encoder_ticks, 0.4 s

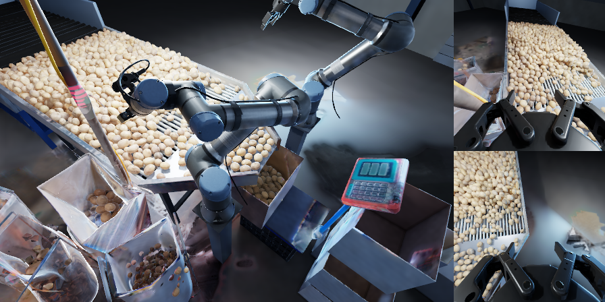R joints -73 -54 -111 -76 82 14, 376 -447 638, 50 1 -87, 1 -100 -1, 87. L joints -20 -34 -128 -93 41 61, 367 419 590, 76 -10 -64, -4 -99 11, 88. Camera -318 678 1110, 43 -48 -76, -75 -66 -1
1219,1438,782,1184,2986,2208,87,1815,1666,589,991,2519,2744,88

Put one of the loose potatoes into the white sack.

1219,1438,782,1184,2986,2208,87,1576,1575,604,962,2732,2608,88
